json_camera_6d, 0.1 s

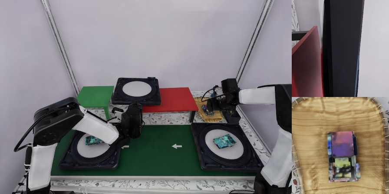R 396 58 856, 0 24 97, 100 -4 0, 75. L -50 36 755, -1 -60 80, 3 -80 -60, 21. Camera 667, -2 -80 -60
{"right": {"position": [0.396, 0.058, 0.856], "rotation": [-0.035, -0.970, 0.241, 0.999, -0.035, 0.005], "gripper": 0.075}, "left": {"position": [-0.050, 0.036, 0.755], "rotation": [-0.999, -0.021, -0.024, 0.031, -0.801, -0.598], "gripper": 0.021}}

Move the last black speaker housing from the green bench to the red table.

{"right": {"position": [0.396, 0.058, 0.856], "rotation": [-0.035, -0.970, 0.242, 0.999, -0.035, 0.005], "gripper": 0.075}, "left": {"position": [-0.012, 0.027, 0.737], "rotation": [-0.999, 0.037, -0.011, -0.022, -0.780, -0.625], "gripper": 0.000}}
